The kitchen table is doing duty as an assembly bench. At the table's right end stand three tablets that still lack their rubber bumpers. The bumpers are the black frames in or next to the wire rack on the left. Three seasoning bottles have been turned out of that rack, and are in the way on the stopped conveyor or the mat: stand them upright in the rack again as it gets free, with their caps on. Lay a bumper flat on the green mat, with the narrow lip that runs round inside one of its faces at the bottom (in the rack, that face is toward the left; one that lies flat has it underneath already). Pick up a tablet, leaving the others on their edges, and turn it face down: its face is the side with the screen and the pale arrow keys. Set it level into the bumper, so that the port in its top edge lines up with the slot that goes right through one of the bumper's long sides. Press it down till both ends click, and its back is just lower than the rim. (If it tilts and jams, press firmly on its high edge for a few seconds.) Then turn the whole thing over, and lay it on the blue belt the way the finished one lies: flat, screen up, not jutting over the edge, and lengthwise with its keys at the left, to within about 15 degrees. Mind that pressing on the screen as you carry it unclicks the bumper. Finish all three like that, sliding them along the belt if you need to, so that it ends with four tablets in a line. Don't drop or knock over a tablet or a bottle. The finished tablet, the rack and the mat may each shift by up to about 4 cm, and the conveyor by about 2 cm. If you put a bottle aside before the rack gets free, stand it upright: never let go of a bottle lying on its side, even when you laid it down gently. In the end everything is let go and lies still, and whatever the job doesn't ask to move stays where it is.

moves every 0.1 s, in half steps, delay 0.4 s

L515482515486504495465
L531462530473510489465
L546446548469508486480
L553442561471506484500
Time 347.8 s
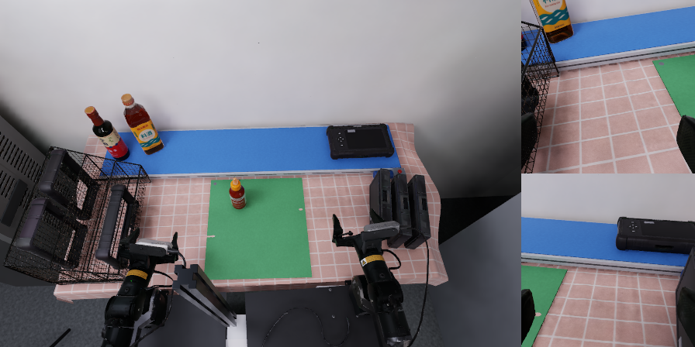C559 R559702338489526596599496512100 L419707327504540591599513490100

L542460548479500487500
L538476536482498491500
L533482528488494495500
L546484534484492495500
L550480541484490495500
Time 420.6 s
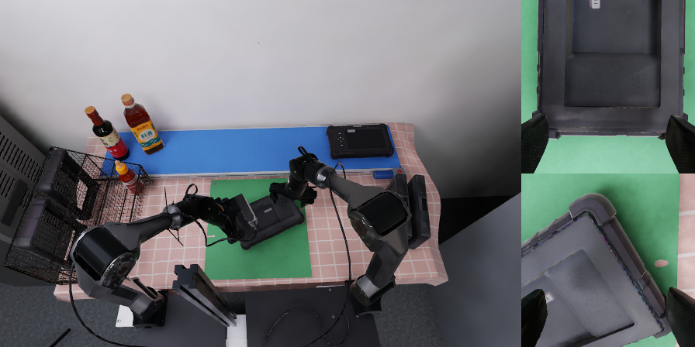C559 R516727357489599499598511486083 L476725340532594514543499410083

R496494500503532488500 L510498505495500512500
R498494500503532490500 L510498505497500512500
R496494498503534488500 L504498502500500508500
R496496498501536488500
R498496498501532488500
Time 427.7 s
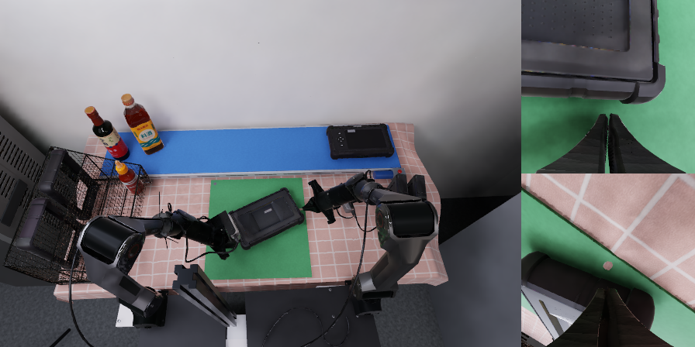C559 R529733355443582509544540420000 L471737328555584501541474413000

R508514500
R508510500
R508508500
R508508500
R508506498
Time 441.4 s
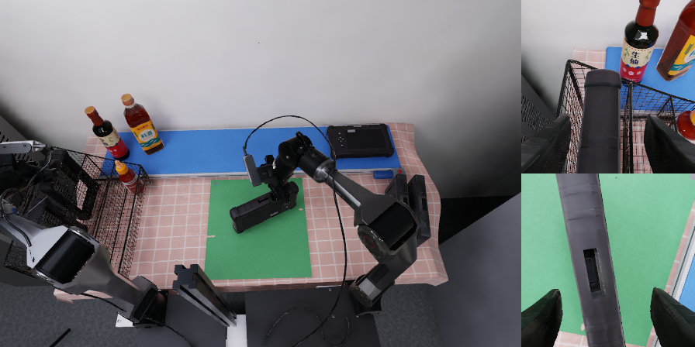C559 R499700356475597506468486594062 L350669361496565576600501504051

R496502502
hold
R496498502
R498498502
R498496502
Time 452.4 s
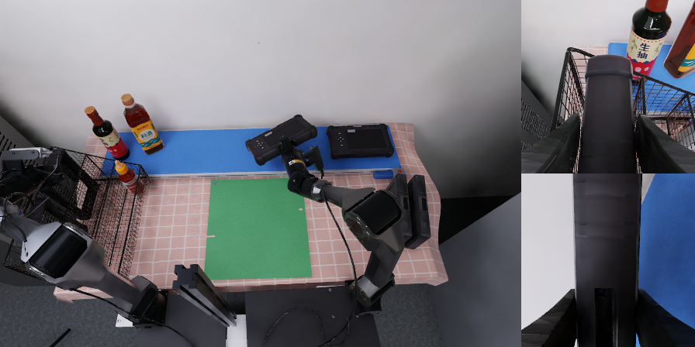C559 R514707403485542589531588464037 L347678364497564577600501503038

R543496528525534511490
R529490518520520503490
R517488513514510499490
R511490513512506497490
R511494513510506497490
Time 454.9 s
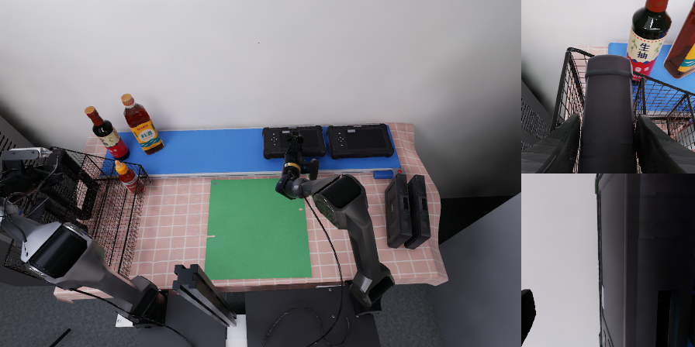C559 R523721414513532594500595468099 L347678364497564577600501503038

R504502498
hold
hold
hold
hold
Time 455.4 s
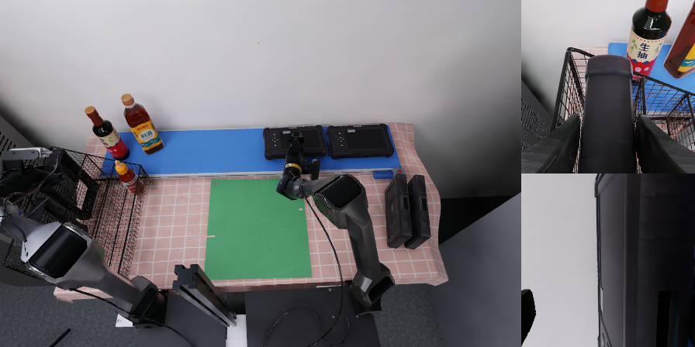C559 R524721414514532594501595468099 L347678364497564577600501503038

R497500488 L500472500
R495500476 L502442498502498502490
R492498468 L504416498504498506490
R487496473 L504420500506500508490
R485494471 L508402500509498514490
R482494467 L514386497511496519490
R480494463 L520370495513494523490
R479492471 L518390497513496519490
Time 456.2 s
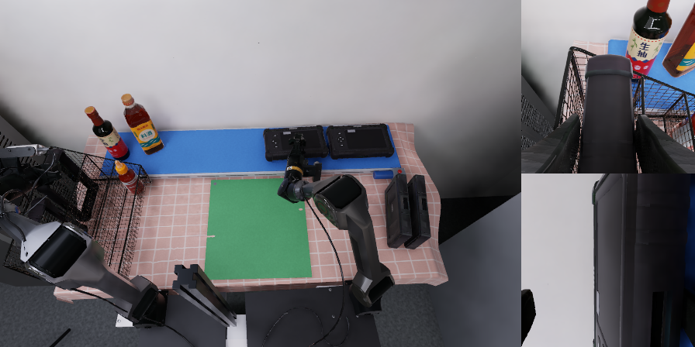C559 R526722411515531594503595468100 L347676363498567575600498505038

R471490480495494514460 L522392495515496519490
R463490486489490521460 L526388493515496519490
R455500484481484527460 L530376492517494521490
R459504488483486523474 L528394493515496519490
R457508486483484523487 L534394492515496519490
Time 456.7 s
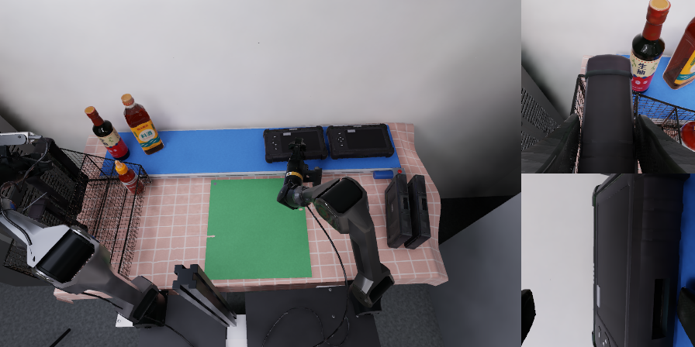C559 R526720406516530594504595469092 L349662362491565576600504508038

R455512484479482523500 L539390490515496519490
R451512481477480527500 L545380488517494519490
R459516482479484521500 L539398490517496517490
R459516480479484521500 L546400492517498515490
R455514478477482523500 L554398493519498515490
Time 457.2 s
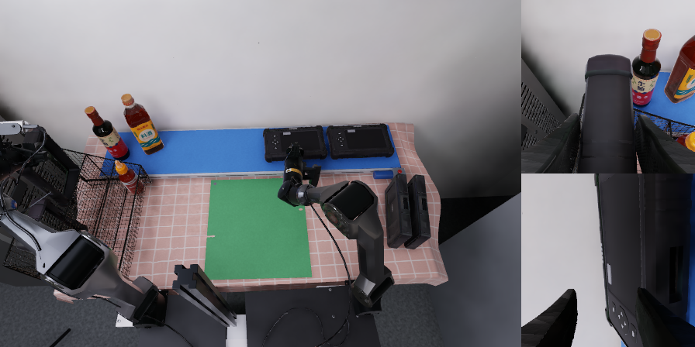C559 R521716405507536593494593464040 L352649361484560578599510512038

R451510475475480527500 L565388491521498513490
R457512480479484521500 L553402491519498513490
R455510478479484521500 L564416501520502505490
R451506477479482525500 L578430510520508499490
R447502475476480529500 L589432517522510493490
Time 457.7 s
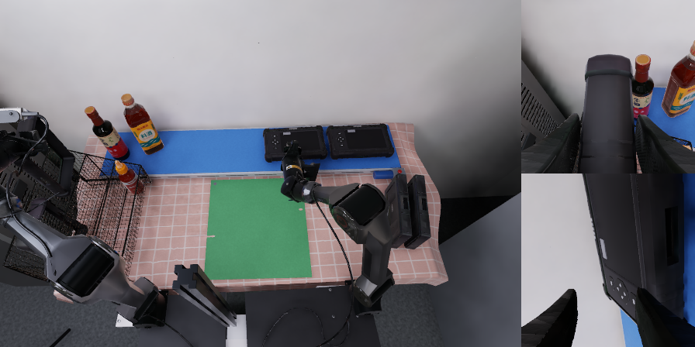C559 R516715403494545589485588455040 L359636361479555581598514516038

R443496475474480529500 L597446513519512489490
R441494473474480529500 L602460509517512483490
R441492473474480529500 L602472507515514481490
R441492471472480529500 L598484499511512481490
R442488469473480527500 L597490489509512482490
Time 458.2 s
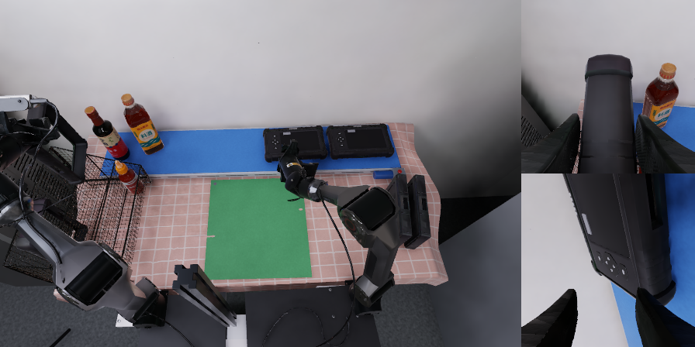C559 R511714400481552583478581445040 L370629363483550585599508514038

R440486467473480527500 L597494483507512484490
R451492471477484521500 L569482486508508492490
R452490469477484521500 L558494495507508490490
R448484467475482521500 L554514503505510488490
R442478465473480525500 L558530509503512486490
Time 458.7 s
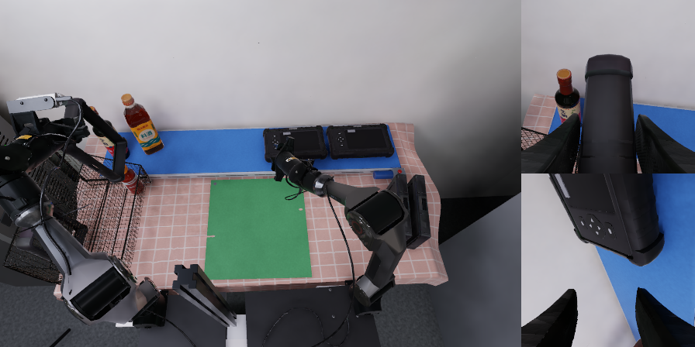C559 R503710397465557574473569433040 L389632365499552585599492507038

R452484469477486519500 L542508506507508490490
R454484468475486517500 L540506510509508490490
R452482463473484519500 L543512512509508490490
R448478459469482522500 L549526517507510486490
R456484464475484517500 L537508512508508492490
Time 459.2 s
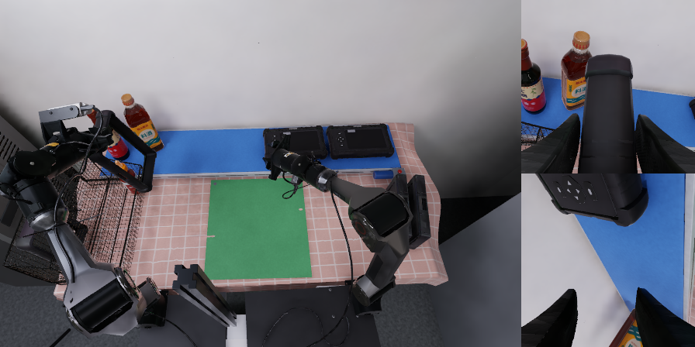C559 R497706394453559565470558424040 L400643365511557581598480500038

R454482464473486517500 L540504506508508492490
R452476461471486519500 L548510506507508490490
R448472457467484522500 L558522505505510486490
R458484462473486515500 L544504504507506490490
R458484460471484515500 L546500504507506488490
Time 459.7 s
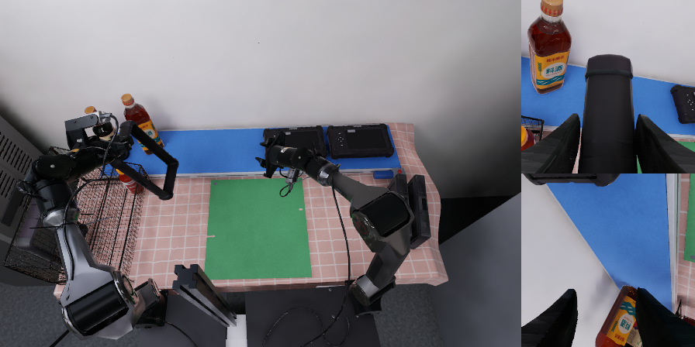C559 R491702391443561555470547417040 L407654368522560577595469496038

R452480457467484516500 L552504507507508486490
R448476453465482518500 L564516507505510482490
R458488458469486514500 L546502506507506488490
R458488458469486514500 L542506510507506488490
R456486460467486514500 L539512514505504488490
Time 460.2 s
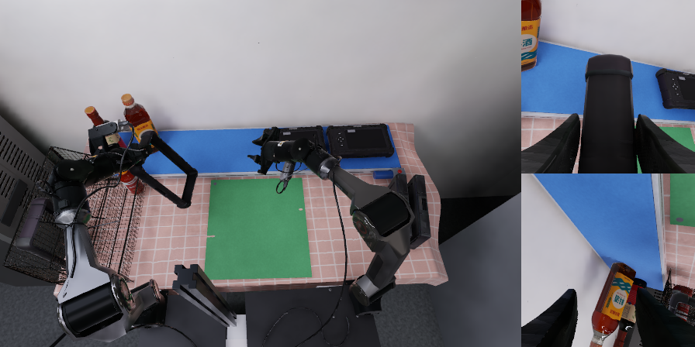C559 R485694388434560545471535411040 L417665368533562572592460493038

R456482458467484516500 L539518516503506486490
R460482458469486514500 L535514516503504488490
R468492462473488511500 L521498513506502492490
R468492464474488509500 L511482513510500497490
R468492464473488511500 L503470510512500499490
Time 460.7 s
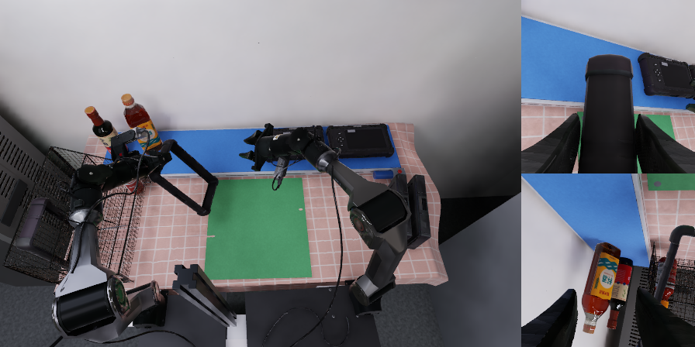C559 R479688385426559534474521406040 L427675368543562566586450490038

R468490462473486511500 L501468510514500501490
R470490460476486509500 L499468510512500501490
R472492464476488509500 L499468510512498501490
R474494465478488507500 L500470508510498501490
R474494465478488507500 L500474506510500501490
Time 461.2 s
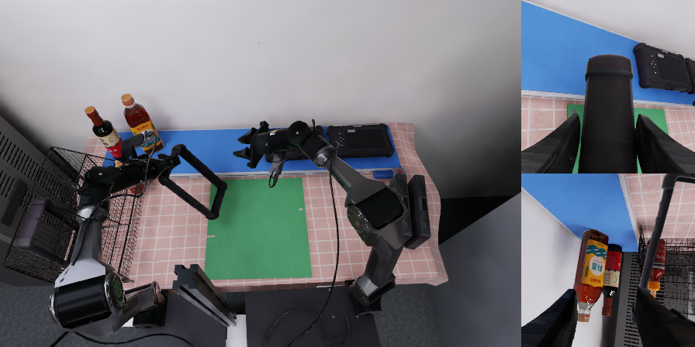C559 R475684383422556526476511403040 L431680369547562563584446490038

R474494465478488507500 L500478504508500500490
R478498467480490507500 L500486502
R482502469482490505500 L500494500
R484504469484490503500
R483506471484490503500
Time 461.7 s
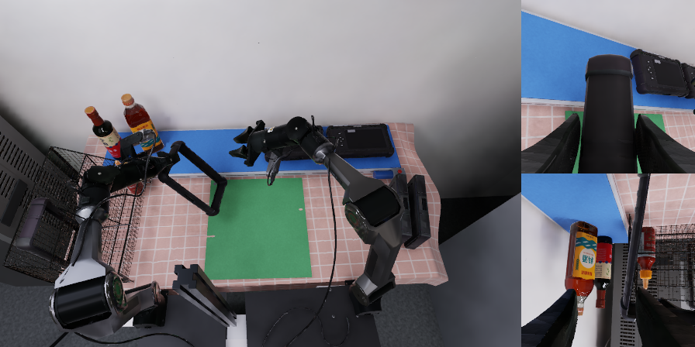C559 R473681381419555520479504402040 L431677370547559566584447488038

R485506473486492503500
R485506473486492501500
R487504475488492501500
R491502482492494502500
R495502490
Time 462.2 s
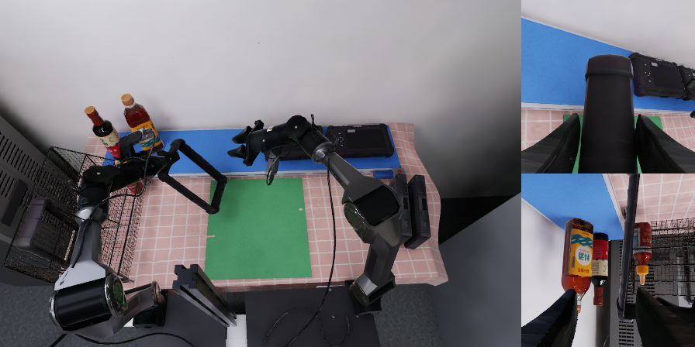C559 R472681380418554518480501402040 L431676370547558567584447487038

R496500496
hold
hold
hold
hold
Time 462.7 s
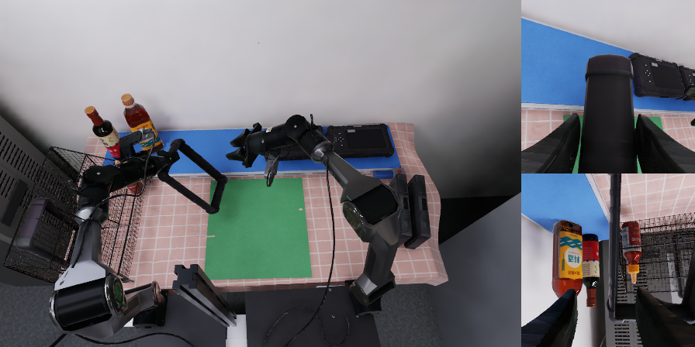C559 R471681378417554512482495402040 L431676370547558567584447488038

hold
R476516505
R452532507498498498500
R450534507
R445538513
R445538519500502500500
R451534519
R457530516
R463524516
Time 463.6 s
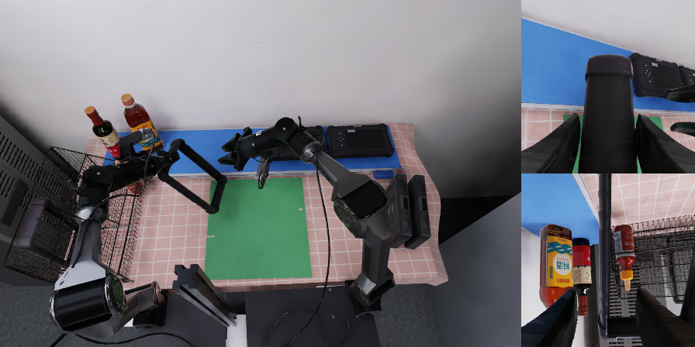C559 R463686377417555508486493401040 L431676370547558567584447488038

R467518514
R479510513
R483508511500504500485
R485506513502504500485
R485508511502504500492
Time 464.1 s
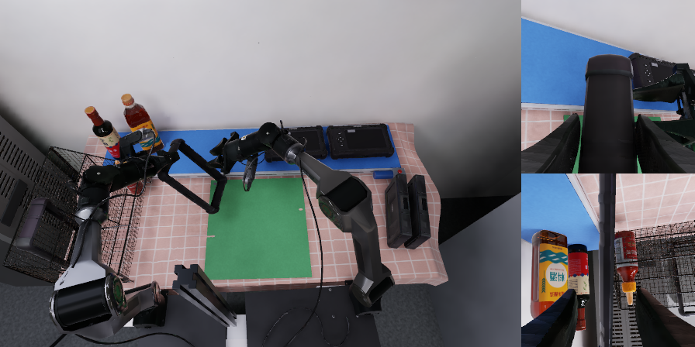C559 R454693379417555507487493401040 L431676370547558567584447488038

R485510511
R485510511
R487508511
R489508511
R495504512
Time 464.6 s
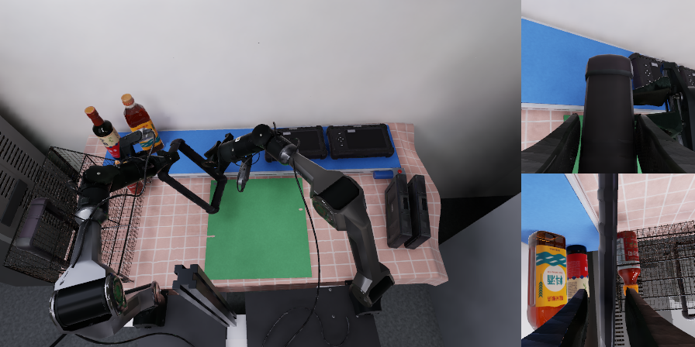C559 R449696379417555507487492401025 L431676370547558567584447488038

R499502510
R501500510504504498475
R501500510504504498475
R501500510502504500489
R502500506502502500495
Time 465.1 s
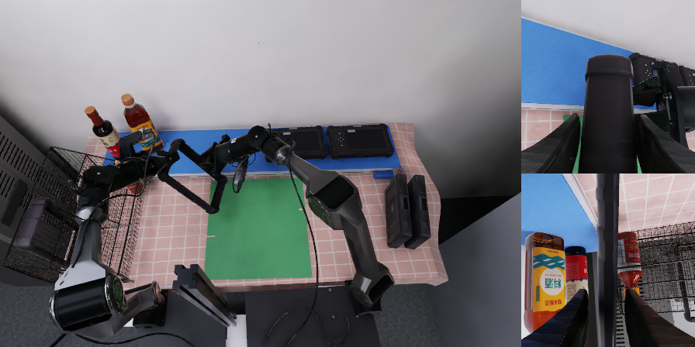C559 R447697379417555506487492401025 L431676370547558567584447488038

R502500504502502500495
R502500504502502500495
R502500504
hold
hold
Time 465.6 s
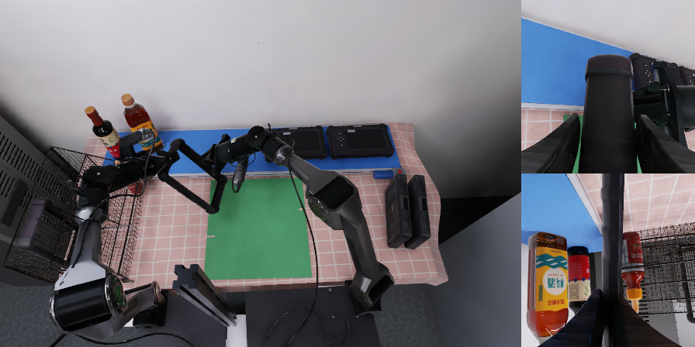C559 R447697380417555508486492401006 L431676370547558567584447488038

hold
L500500498498502500528
L502500498498502500528
L502500500500500500523
L500500500500500500505
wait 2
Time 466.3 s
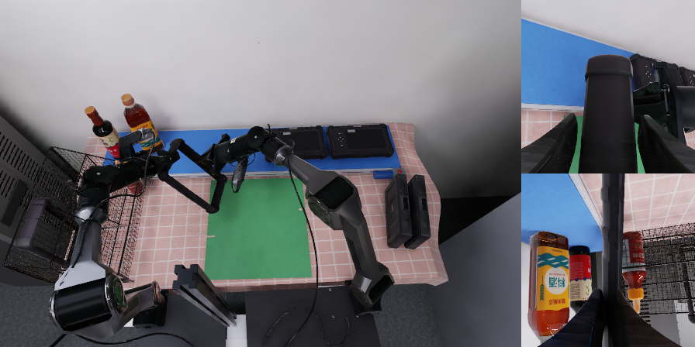C559 R447698381417555509485493401006 L431676370546558567584447488052

hold
L491486486
L479474471
L472464458
L470462454
R508500494506490496495 L462468490506500508500
R517502489514480495495 L455472528511500513500
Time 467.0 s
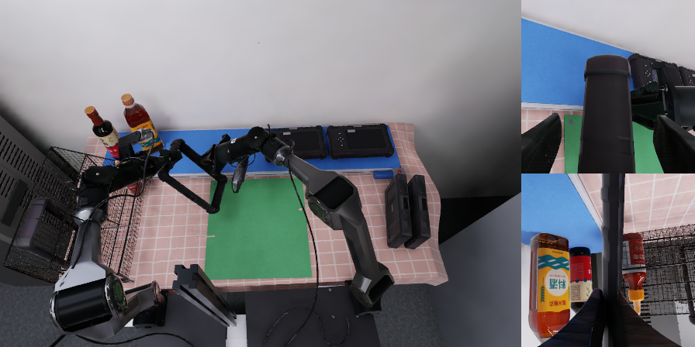C559 R447698381417555509485493401005 L430675369547558567584447488065

R523504485518476493495 L451476550515498515500
R527506481520472493495 L445494563515496519500
R529506481520472493495 L440502571517496519500
R529506481518472493495 L440506571517494519500
R527504479518472493495 L438506573519494519500
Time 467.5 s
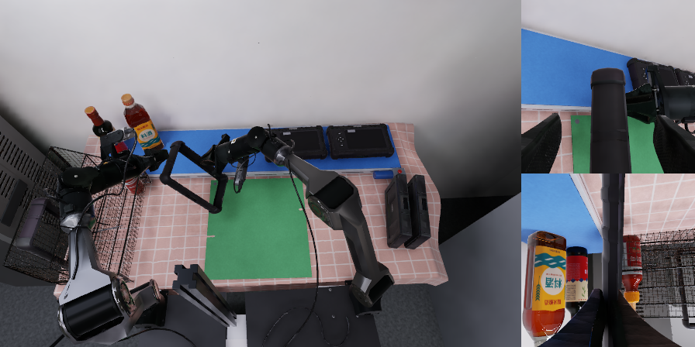C559 R447698380417556507490498401005 L424667366545556569585450485065

R527504477518470493495 L438504575519494521500
R527504477518472493495 L438502571519494521500
R527504475518470493495 L438502571519494521500
R527504473520470493495 L438502573519494521500
R525502473518470493495 L440502571519494519500
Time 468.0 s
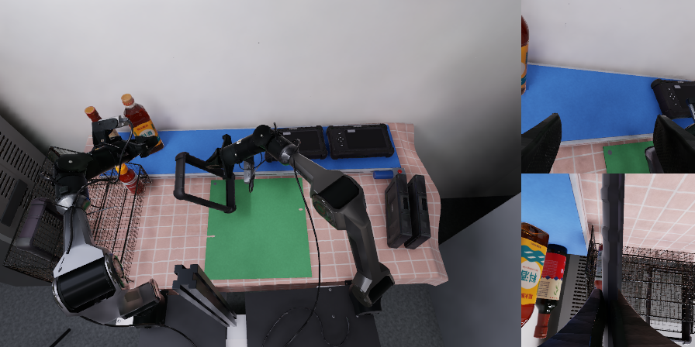C559 R452699376419558500509512401005 L413667379538554576591463481065

R525502473518470495495 L438504571519492521500
R526502471518470495495 L436504571519492521500
R525502473518472495495 L436502567517492521500
R523502473518470493495 L440502571517494521500
R524502471520470493495 L442504575519494521500
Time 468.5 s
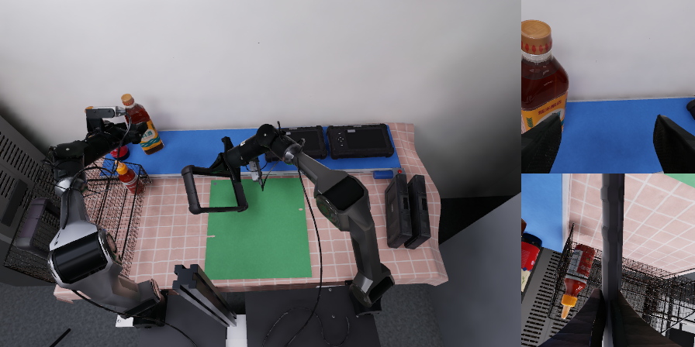C559 R456699371422562492529525408005 L403668394529548583595478479065

R524502471518472495495 L446504571517494521500
R526502467522466495495 L464504546511494515500
R526504461524462493495 L481504523506496508500
R528508459528458491495 L491502510
R528510457528456491495 L496502506
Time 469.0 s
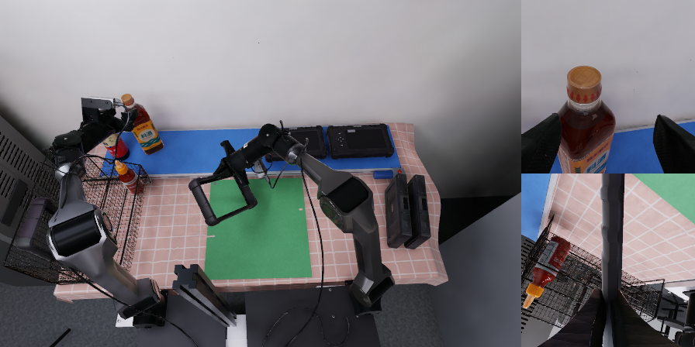C559 R460698366426565486547536420006 L392668408521541589598495480065

R528514457528454491495 L496502506
R528516457528454491495 L498504506
R528518459528454493495 L498504504
R530520462528454493495
R530524464528454493495
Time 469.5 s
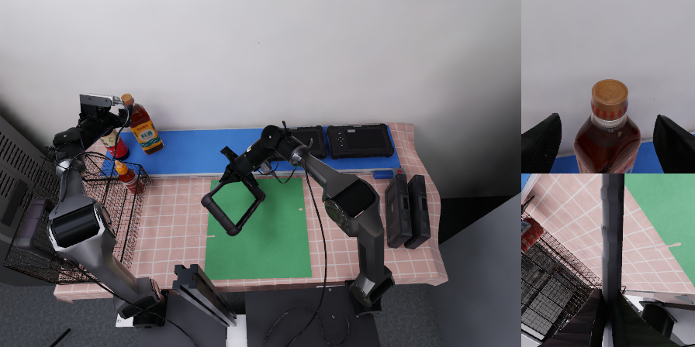C559 R465699360432571481566548442006 L388668412517538591598501481065

R530526464528452493495
R530528466526452493495
R530528466526452493495
R532528468524452493495
R532528468524452493495
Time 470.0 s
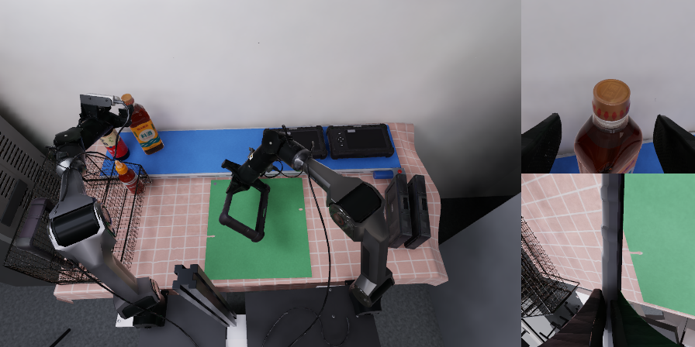C559 R471702354441578477581554475006 L388669412517538591598501482065

R532528470524450493495
R532528470524450493495
R532528472522450493495
R534526472522450493495
R533524474522450493495
